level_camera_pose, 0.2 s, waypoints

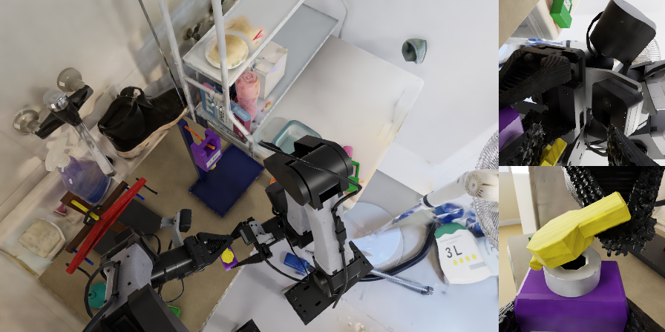R -45 795 106, -88 14 -45, -46 -4 89, 56. L -56 723 121, 82 39 41, 39 -92 11, 44. Camera 987, 0 92 39, 100 0 0
R489699277412514455454496589056 L486681280582539541539408511044

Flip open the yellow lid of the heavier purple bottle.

R489699277412515456455496589016 L489679274583538542537408510043
